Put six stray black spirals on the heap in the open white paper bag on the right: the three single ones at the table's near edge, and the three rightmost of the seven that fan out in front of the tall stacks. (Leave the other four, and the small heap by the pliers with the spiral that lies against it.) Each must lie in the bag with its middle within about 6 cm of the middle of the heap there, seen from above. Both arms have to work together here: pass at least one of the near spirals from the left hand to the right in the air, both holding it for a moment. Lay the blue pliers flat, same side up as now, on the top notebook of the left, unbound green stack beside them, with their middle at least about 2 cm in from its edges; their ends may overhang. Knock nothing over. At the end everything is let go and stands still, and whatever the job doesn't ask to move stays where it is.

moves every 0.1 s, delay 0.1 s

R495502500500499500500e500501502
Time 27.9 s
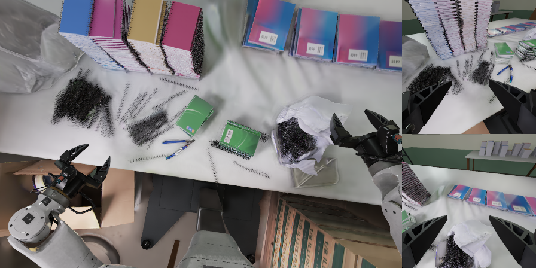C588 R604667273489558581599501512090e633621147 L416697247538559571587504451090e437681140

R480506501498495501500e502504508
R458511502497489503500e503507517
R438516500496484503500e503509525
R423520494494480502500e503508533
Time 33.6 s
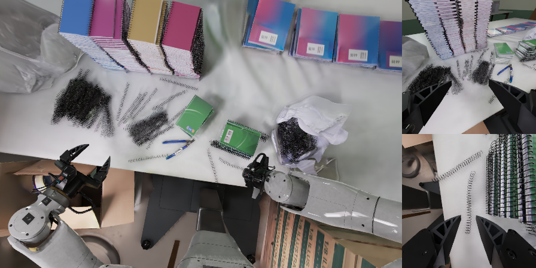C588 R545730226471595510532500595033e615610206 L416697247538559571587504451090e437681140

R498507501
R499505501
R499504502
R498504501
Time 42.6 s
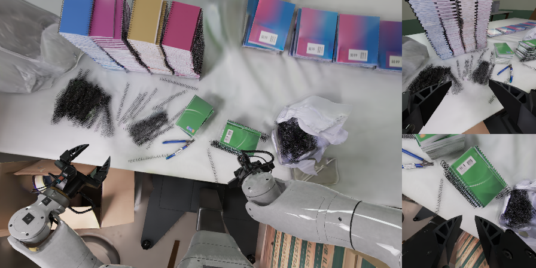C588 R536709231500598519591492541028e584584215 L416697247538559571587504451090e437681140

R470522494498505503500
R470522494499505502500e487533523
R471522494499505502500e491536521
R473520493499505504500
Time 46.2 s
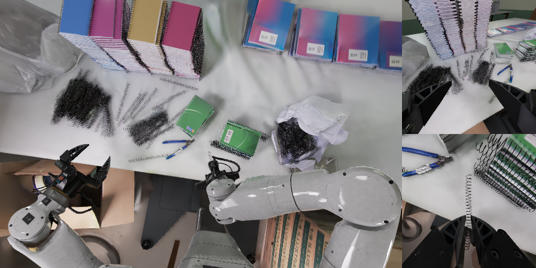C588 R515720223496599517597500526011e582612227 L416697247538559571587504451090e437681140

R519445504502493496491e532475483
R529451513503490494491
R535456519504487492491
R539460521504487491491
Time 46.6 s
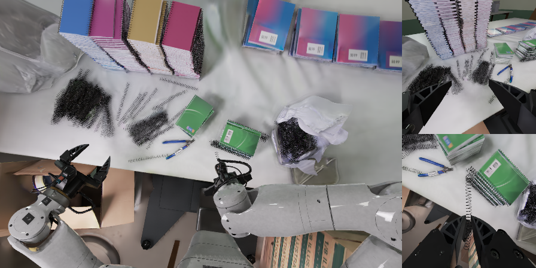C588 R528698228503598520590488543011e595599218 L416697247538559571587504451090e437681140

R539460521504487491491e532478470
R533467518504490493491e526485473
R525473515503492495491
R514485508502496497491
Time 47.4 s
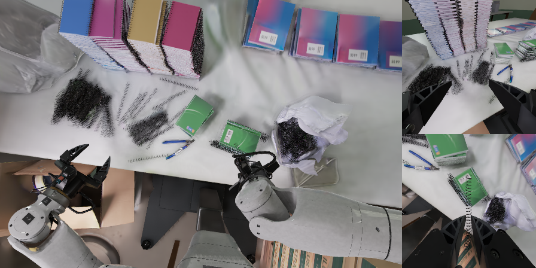C588 R541686235510596526580477556011e606593207 L416697247538559571587504451090e437681140

R512504507501497498491
R523509513501494496491
R529513513500494496491
R530514514501493495491
R531514514501493495491
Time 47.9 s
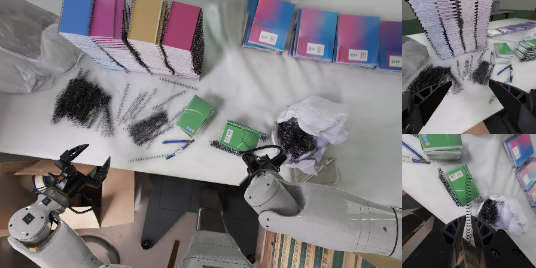C588 R552690242514594530571469563011e611596205 L416697247538559571587504451090e437681140

R520509508500496497491e508501492
R520509509500497498491e506498492
R526510515501494496491
R532513515500494495491
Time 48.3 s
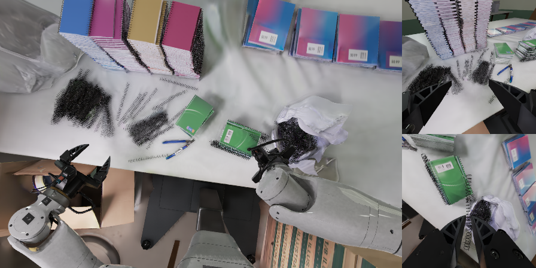C588 R560693246516593532565465568011e615598201 L416697247538559571587504451090e437681140

R520510508500496497491
R520511508500496497491e503496494
R526513512501494496491e502494493
R533514515502494494491
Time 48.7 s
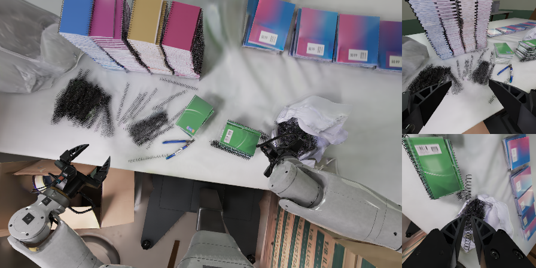C588 R571698252518591536555460573011e619601198 L416697247538559571587504451090e437681140

R521510508500497497491
R519515504499498498491
R524520508500496498491e496492501
R520517503e491484504
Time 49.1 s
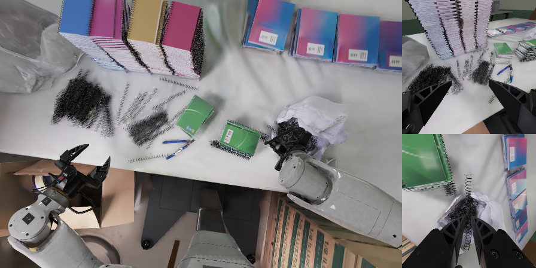C588 R578704255518591537550459576011e620602196 L416697247538559571587504451090e437681140

R520515503
R519523503
R521529500e494501510
R520528499e492499512
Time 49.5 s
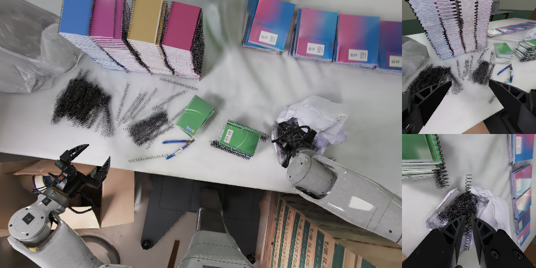C588 R585713256519591538550458576011e618600198 L416697247538559571587504451090e437681140

R517520500
R512515500
R508512500
R508512500
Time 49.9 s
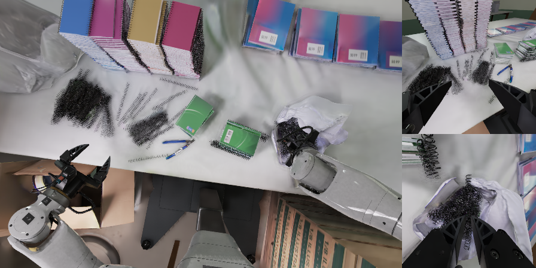C588 R591719257520591538550458576011e617600200 L416697247538559571587504451090e437681140

R505508499500500499519e496500506
R502503499500500499519e496498505
R500500500500500500514
hold
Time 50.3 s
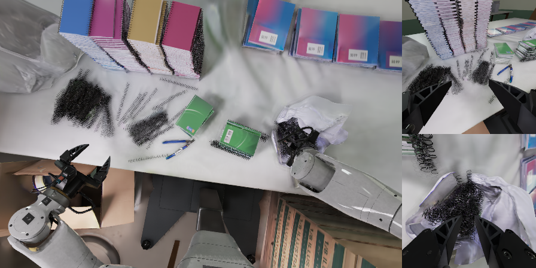C588 R592721257520590538549457576028e616601201 L416697247538559571587504451090e437681140

hold
hold
hold
R497489496
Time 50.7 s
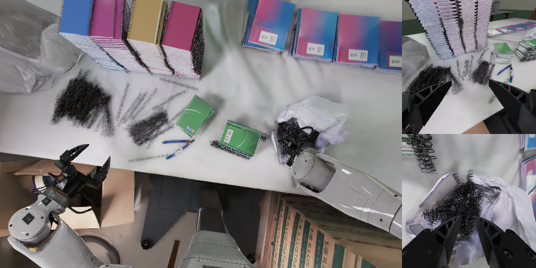C588 R592721257520590538549457576028e616600200 L416697247538559571587504451090e437681140

R493477492
R485466491499500501500
R479460491499499503500e495470485
R473461496497496509500e494467482
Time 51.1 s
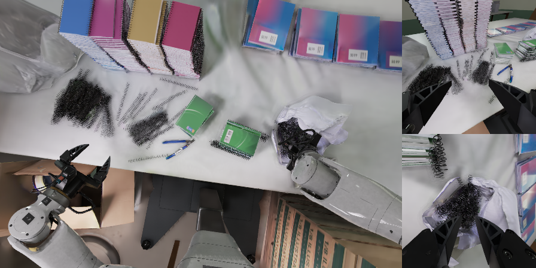C588 R586709253518591536551460576028e617594195 L416697247538559571587504451090e437681140

R472466498494494513500
R471469502493495514507
R469470505494495514507
R467470507494495515506
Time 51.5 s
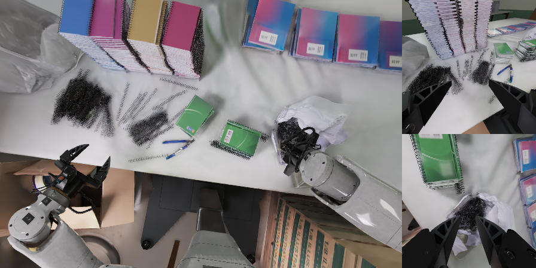C588 R573697251495597525550480584035e615585189 L416697247538559571587504451090e437681140

R467470506494495515500
R468470506494495515505
R468471506494495515500
R472474506495495513500
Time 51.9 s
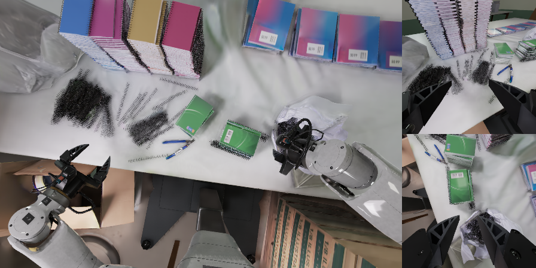C588 R558683252469594513545502589040e614583188 L416697247538559571587504451090e437681140

R475478505495496510500
R487489503497498505500
R496497502
hold
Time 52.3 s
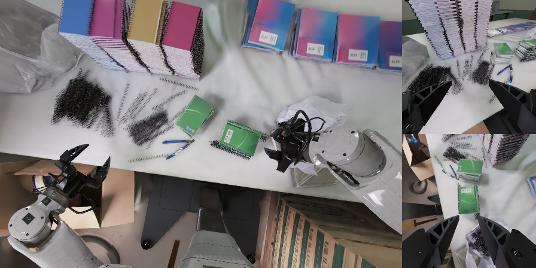C588 R553679253463592509542508590040e613582189 L416697247538559571587504451090e437681140

hold
L502501501500502501500e496498500
L506505504499508503500e486494500
L513511507498515506500e472488501
L519518507497521509500e460480503
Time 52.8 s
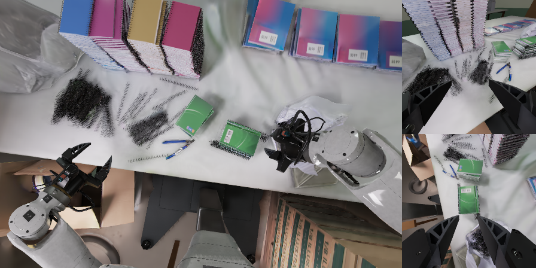C588 R553679253463592509542509590040e613582189 L420700249544562565578509438090e428676141

L523526503495526510500e453473506
L525533496492528510500e449468511
L525538489491529509500e450464515
L522540480490529508500e454462518
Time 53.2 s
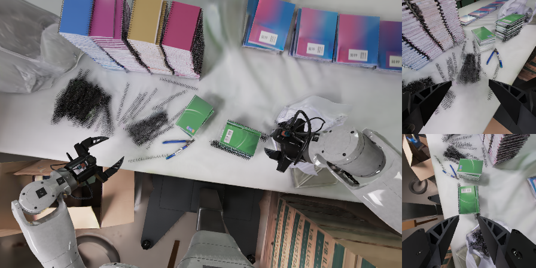C588 R553679253463592509542509590040e613582189 L430713247556573538546510412090e412665145

L516540473489526507500e461463520
L511535472490521506500e469468520
L506527475491516504500e478475517
L502517482494510502500e487484512
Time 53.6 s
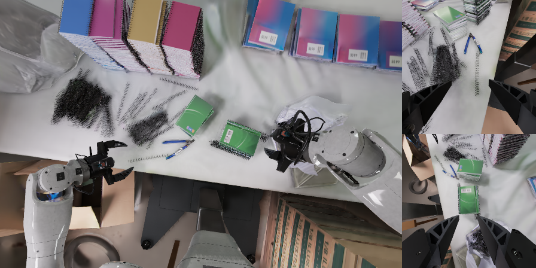C588 R553679253463592509542509590040e613582189 L435725237558580513520501402090e401655151

L499507492498504501500e495493505
L499502498
hold
hold
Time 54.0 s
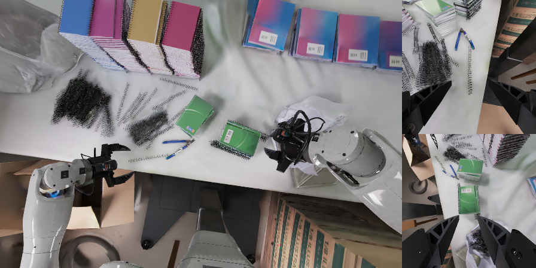C588 R553679253463592509542509590040e613582189 L435726236558581511518500402090e399653152

hold
L501502501500500500460
L503504501500499500460
L504506501499499500460
L504505500500500501474e495492504
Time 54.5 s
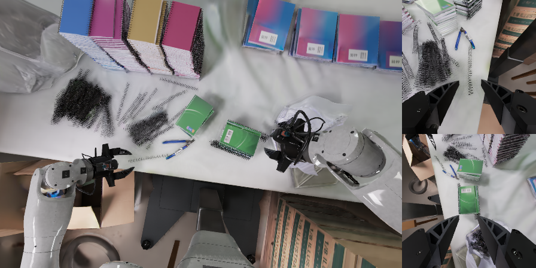C588 R553679253463592509542509590040e613582189 L436728237558581512519500402041e398652153

L503503501500500501486e494490504
L502503498499501500495
L503503499
L502503500
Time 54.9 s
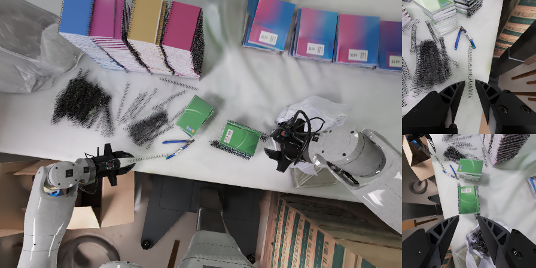C588 R553679253463592509542509590040e613582189 L436729236558581511519500402032e397650154

L504504501
L504505501500499500500
L504506501
L504506501
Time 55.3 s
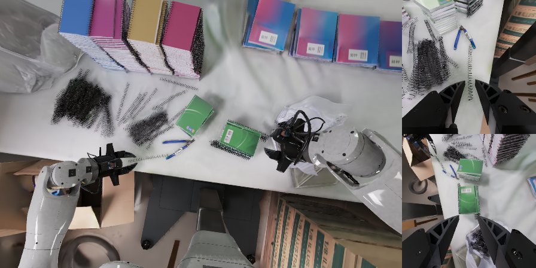C588 R553679253463592509542509590040e613582189 L438731237558581511519500402032e397651155

L504507501
L504507501
L504506501
L503504501
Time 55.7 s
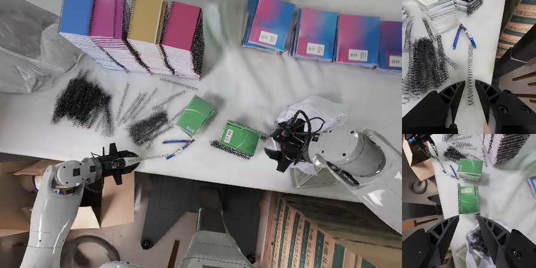C588 R553679253463592509542509590040e613582189 L440733237558581511519500402032e397652155

L503503501
L502504501
L502504501
L502504501
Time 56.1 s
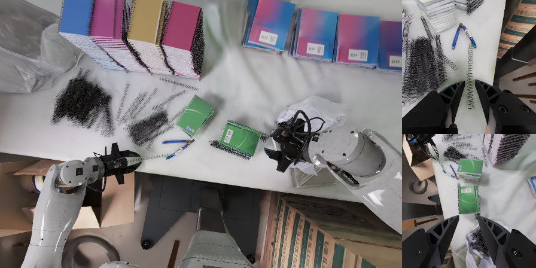C588 R553679253463592509542509590040e613582189 L441735237558581511519500402032e398653156

L503503501
L502504501
L502504501
L502504501
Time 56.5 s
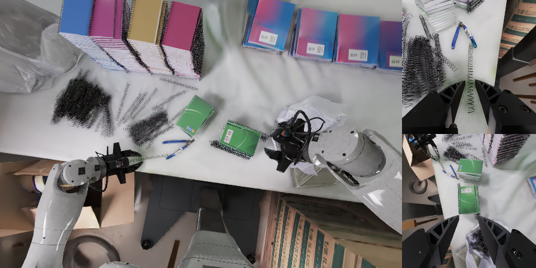C588 R553679253463592509542509590040e613582189 L442736238558581512519500402031e398653157

L502503500
L500503499
L500500500
hold
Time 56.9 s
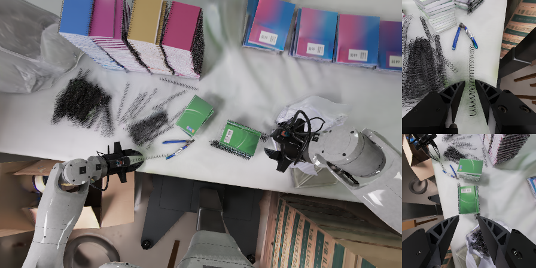C588 R553679253463592509542509590040e613582189 L442736238558580512519500402031e398653157

hold
hold
L500500498500500500487
L501500497500500500487
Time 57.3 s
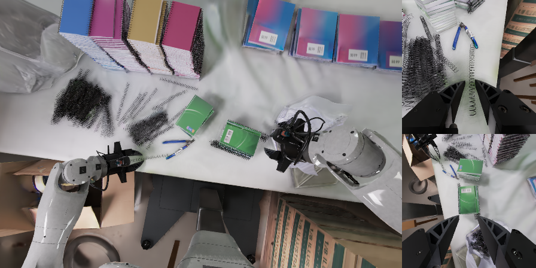C588 R553679253463592509542509590040e613582189 L442736238558581512519500402023e398653157

L501499497500500500474
L500499499500500500480
L500500500500500500489
L500500500501500500489
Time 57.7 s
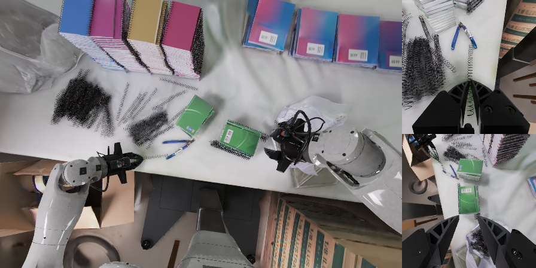C588 R553679253463592509542509590040e613582189 L442736237558581512519500402011e398653156

L500500500500500500489
L503486501
L505472502501501500490
L517458508506507499490
L527454512509511499490
L534452515511513499490
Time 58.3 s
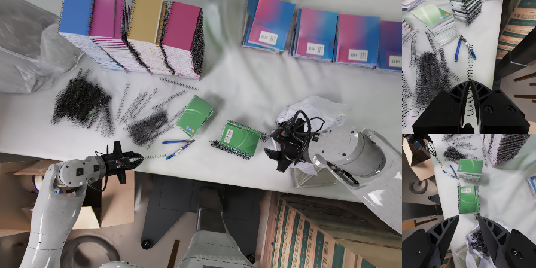C588 R553679253463592509542509590040e613582189 L450719241560579512510508401011e396651157

L536453517512513499490
L537453518512514498490
L537453518512514498490
L537454518512514499490
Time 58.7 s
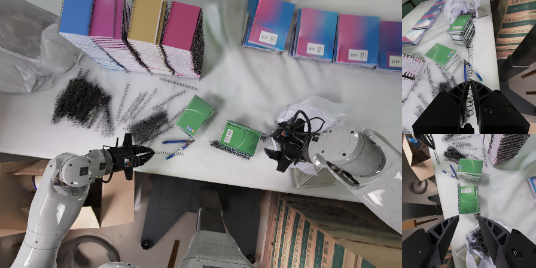C588 R553679253463592509542509590040e613582189 L463703247564576513494522403011e394648164

L538453518512514499490
L537453518512514499490
L536453518512513499490
L536453518513513500490
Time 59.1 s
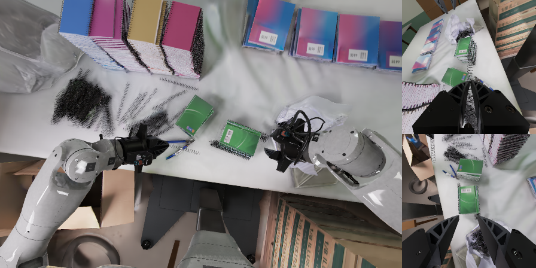C588 R553679253463592509542509590040e613582189 L479684253568572512478536410011e391635179

L535453518513514500490
L527462515511512501490e509403537
L517474513508508504490
L511488505503505502490
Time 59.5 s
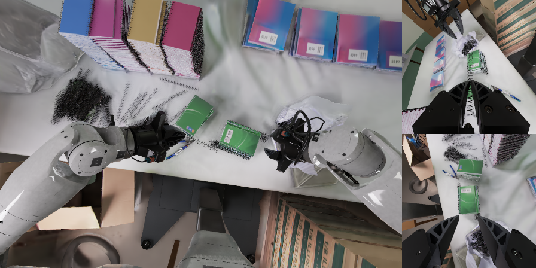C588 R553679253463592509542509590040e613582189 L491668260571569512465550421011e392609192

L503498501
hold
hold
hold
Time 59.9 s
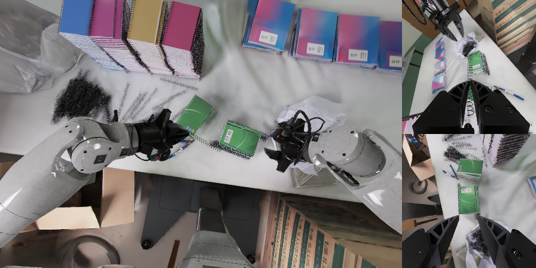C588 R553679253463592509542509590040e613582189 L492667260571570511463550422011e393605194

hold
L498501501501499500490e498504498
L491505506501496500490e496510494
L483509511500493500490e493519489
L477514514500490499490e491529486
L477519515499488498490e491539484
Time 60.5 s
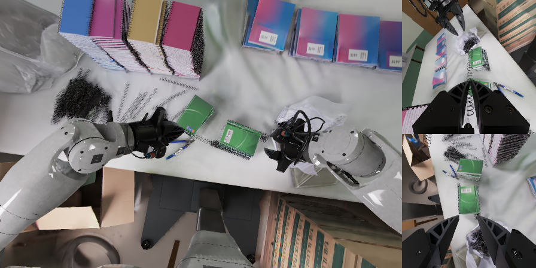C588 R553679253463592509542509590040e613582189 L485672264569571518470550419011e391611191

L483523514498488497490e493549487
L493527513497489496490e498557492
L505539505494490496490e504564497
L522549501492493496490e513581505
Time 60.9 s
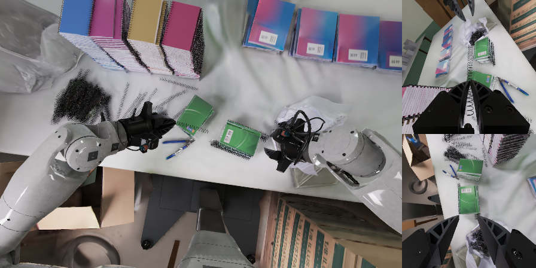C588 R553679253463592509542509590040e613582189 L482677269568568527482551416011e390621190

L544555497491496496490e523605514
L569556492491500496490e536628523
L592551485492505496490e550648529
L605539475495511497490e561662526
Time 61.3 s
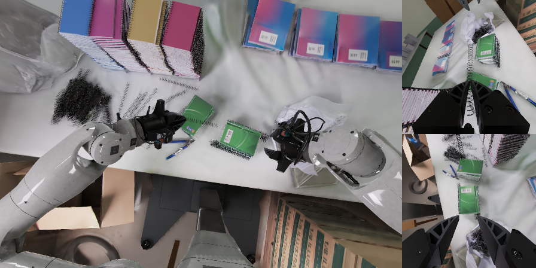C588 R553679253463592509542509590040e613582189 L499690272570567526487547413011e396620204

L593520468498514501490e564668506
L573503477503512503490e561669488
L565496478505512503490e558672478
L552496480505511503490e551673468
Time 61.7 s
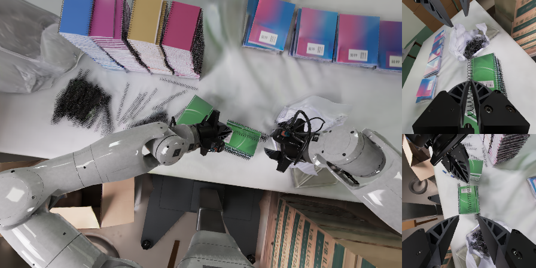C588 R553679253463592509542509590040e613582189 L531695261571569514471547417011e412622227

L539495484504508502490e542674459
L523497491503505501490e530675449
L510499496e520675442
Le514676438
